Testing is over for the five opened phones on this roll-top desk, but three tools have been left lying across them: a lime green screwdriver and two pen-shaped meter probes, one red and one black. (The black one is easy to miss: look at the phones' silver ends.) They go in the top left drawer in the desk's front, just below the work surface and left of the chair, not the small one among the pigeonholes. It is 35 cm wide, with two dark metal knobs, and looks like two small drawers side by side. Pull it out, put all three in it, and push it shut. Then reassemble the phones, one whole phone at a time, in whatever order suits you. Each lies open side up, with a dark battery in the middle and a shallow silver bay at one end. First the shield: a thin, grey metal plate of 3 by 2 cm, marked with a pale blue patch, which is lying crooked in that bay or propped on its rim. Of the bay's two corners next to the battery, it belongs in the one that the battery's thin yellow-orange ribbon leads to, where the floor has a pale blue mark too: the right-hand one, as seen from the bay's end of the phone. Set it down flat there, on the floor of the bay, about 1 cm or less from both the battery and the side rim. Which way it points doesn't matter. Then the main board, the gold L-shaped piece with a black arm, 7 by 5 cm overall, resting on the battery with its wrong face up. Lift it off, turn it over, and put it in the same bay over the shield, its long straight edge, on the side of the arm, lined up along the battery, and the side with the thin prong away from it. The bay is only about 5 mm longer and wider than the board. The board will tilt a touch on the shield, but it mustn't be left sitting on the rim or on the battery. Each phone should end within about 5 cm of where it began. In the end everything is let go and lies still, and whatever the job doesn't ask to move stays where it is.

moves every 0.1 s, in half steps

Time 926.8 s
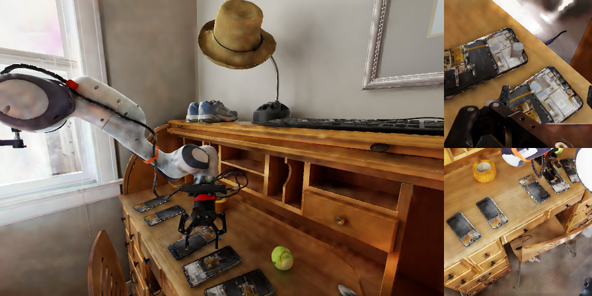C511 R485602369503571430400504499082e396498355

R575536527448422501500
R568536525451428498500
R552540520466448499500
R538546517480464503500
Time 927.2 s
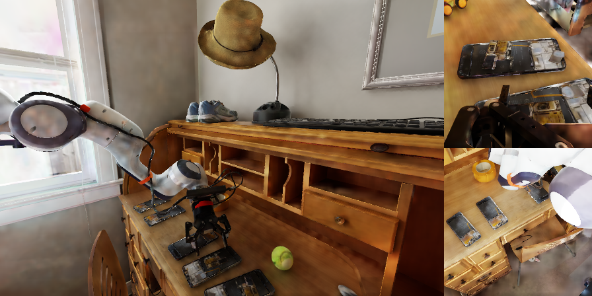C511 R493606371530551419405503468082e392509363

R525542512492480507500
R520536508499486509500
R516528509503490508500
R510522509505492507500
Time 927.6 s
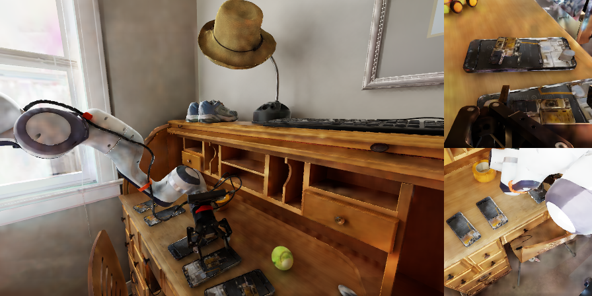C511 R495608371534547419407503463082e392513364

R508520510505494509500
R505520509503494509500
R505520509503494509500
R503522508503494509500
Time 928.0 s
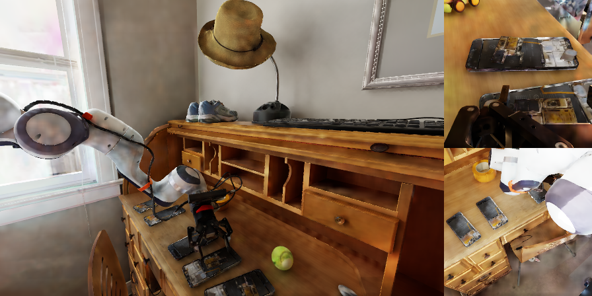C511 R495609372534548419408502462082e392513364

R502520506505496507500
R501516504504498505500
R501510502
R498506501
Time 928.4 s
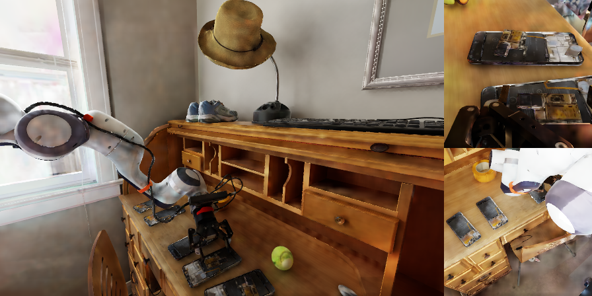C511 R496611372535549420408500460082e392514364

R496502501
R496502501
R496502501
hold
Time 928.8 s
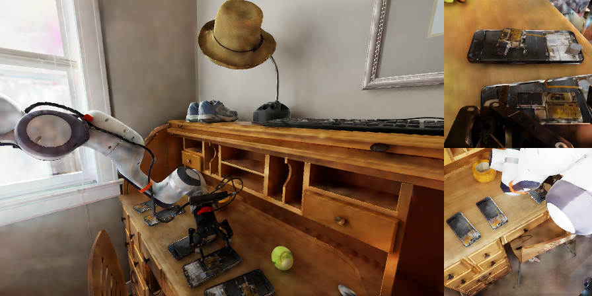C511 R496611372534550420408500460082e392514364

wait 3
R497502499
R497506499
R497512499
R497518499
